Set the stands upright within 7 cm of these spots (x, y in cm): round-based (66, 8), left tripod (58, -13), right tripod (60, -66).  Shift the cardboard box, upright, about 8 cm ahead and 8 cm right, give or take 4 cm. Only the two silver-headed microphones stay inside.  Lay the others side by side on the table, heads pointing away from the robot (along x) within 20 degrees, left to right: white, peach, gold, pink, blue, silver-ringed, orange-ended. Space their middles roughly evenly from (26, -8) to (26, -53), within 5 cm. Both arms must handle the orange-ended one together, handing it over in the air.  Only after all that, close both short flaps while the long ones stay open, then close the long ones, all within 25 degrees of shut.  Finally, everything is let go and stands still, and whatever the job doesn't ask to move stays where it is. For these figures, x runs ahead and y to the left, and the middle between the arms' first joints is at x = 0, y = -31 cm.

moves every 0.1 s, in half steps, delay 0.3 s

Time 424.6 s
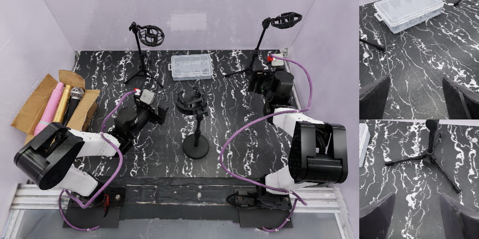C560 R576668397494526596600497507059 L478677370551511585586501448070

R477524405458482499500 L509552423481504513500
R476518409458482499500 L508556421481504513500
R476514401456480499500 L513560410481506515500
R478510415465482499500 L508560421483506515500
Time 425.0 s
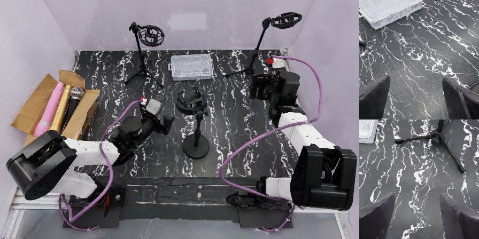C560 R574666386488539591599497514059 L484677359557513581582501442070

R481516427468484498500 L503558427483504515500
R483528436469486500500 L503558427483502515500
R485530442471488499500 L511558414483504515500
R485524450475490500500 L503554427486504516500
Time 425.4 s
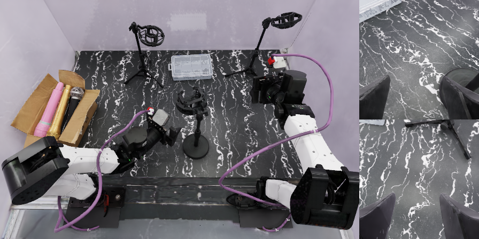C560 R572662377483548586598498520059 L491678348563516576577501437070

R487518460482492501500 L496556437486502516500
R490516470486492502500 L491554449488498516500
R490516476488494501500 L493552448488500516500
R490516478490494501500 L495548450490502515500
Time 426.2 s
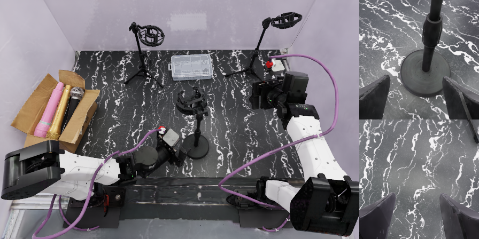C560 R570665371481557580597500524059 L500681329570521569571499429070

L489536482493498514500
L492534484495498514500
L492534484495498514500
L491534488495498514500
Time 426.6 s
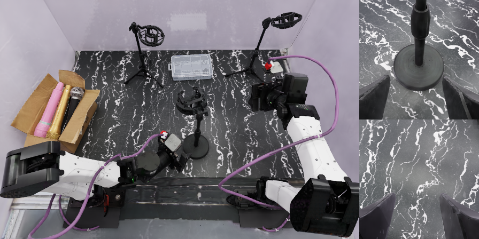C560 R570666369479559578597501526059 L501682326570522568570499428070

L488530493495496512500
L485530498495496512500
L485530498495496512500
L485530500495496514500
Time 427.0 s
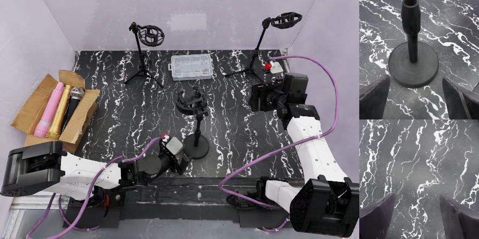C560 R569666369479559578597501526059 L502683324571523567569499428070

L485530500495496514500
L487528499497498511500
L489520499498498509500
L493512498
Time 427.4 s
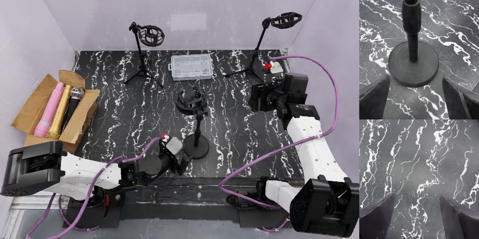C560 R569666369479559578597501526059 L502684324569525568570499428070

L496506499
L498502499
L498500501
hold
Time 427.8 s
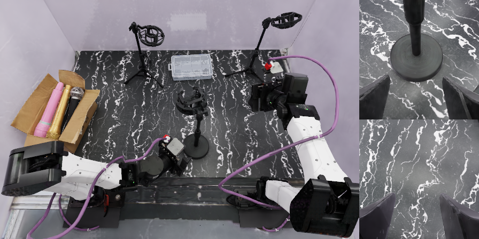C560 R569666369479559578597501526059 L500686323568528568570501429070

hold
L508500508499500498486
L517500516499500498486
L537500538499500498489
L560490555
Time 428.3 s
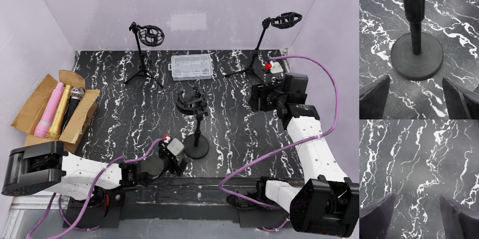C560 R569666369479559578597501526059 L500687323568528568571502429067

L561478550502504491500
L566474547503506489480
L566476545504508491480
L555478537504508491485
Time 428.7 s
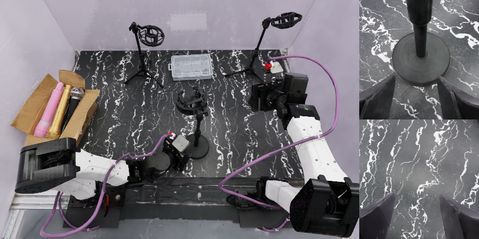C560 R570666369479559578597501526059 L505690330564532570573503432057

L549480537504506493500
L541478531506508492500
L537478523506506492500
L527478518506506492500
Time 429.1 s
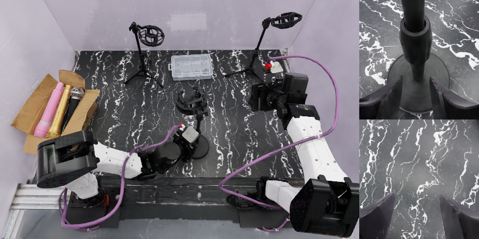C560 R570666369479559578597501526059 L511690335565532569572502431037

L517478510504506493500
L517476508504506493500
L515476509504504493463
L515476509504504493463
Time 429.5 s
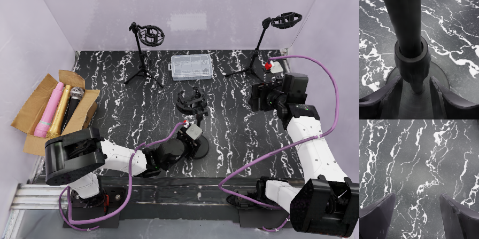C560 R570666369479559578597501526059 L514690337566532568572502430037

L512480507505502495475
L510482506505502495484
L510482506505502495484
L508482506505500495484
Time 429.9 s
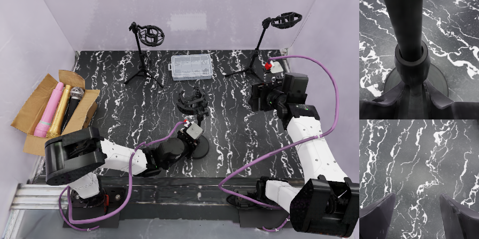C560 R570666369479559578597501526059 L515690337567532567571501429017

L507482504505500495490
L505484505505498495490
L505484503505498495490
L505484503502498493490
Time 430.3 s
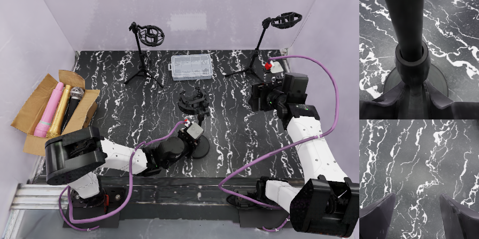C560 R570666369479559578597501526059 L515690337568532566570501428017

L505478503502498493490
L503470503502498493490
L503448503502498493490
L505426503502498493490
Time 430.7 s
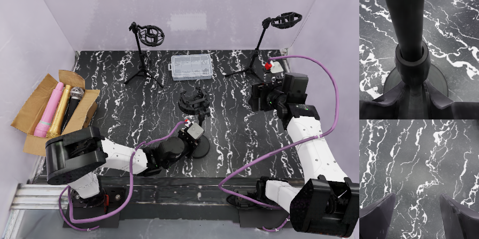C560 R570666369479559578597501526059 L515690337568531566569502428017

L503420503502498493490
L502416501502498491490
L502432501501498489490
L500454500500498492490
L498470499500498494490
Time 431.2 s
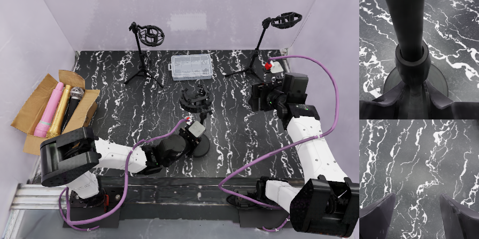C560 R570666369479559578597501526059 L516684338568531566569503428017

L498470499500498494490
L500466500502498491490
L501464502501498489490
L503468503501498489490
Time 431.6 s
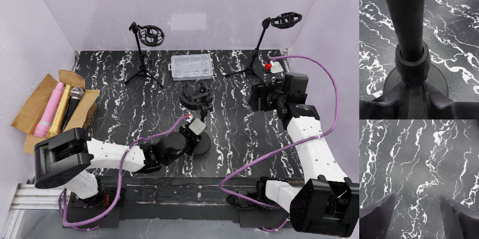C560 R570666369479559578597501526059 L516683338568533566569503428017

L503478503502498491490
L504490501
hold
hold
